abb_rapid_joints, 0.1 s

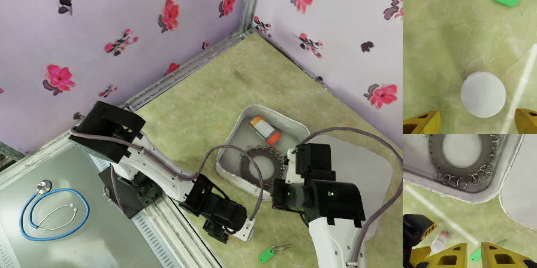R joints 46 104 99 -72 -1 5, 266 -26 187, 13 17 -98, 67 -74 -4, 10. L joints -67 88 37 -9 -2 2, 141 3 32, 22 -44 -87, -91 -41 -3, 58. Camera 30 2 837, 25 32 -91, 78 -62 0
T_ROB_R: MoveAbsJ [45.7,104.0,98.9,-72.4,-1.0,4.8], vmax, fine, tool0;
T_ROB_R: g_MoveTo 9.6;
T_ROB_L: MoveAbsJ [-67.3,88.4,37.4,-8.8,-1.5,1.6], vmax, fine, tool0;
T_ROB_L: g_MoveTo 58.3;

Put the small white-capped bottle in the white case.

T_ROB_R: MoveAbsJ [45.6,103.8,98.7,-72.4,-0.8,4.8], vmax, fine, tool0;
T_ROB_R: g_MoveTo 8.9;
T_ROB_L: MoveAbsJ [-66.8,90.5,36.9,-1.9,-0.1,1.3], vmax, fine, tool0;
T_ROB_L: g_MoveTo 57.9;
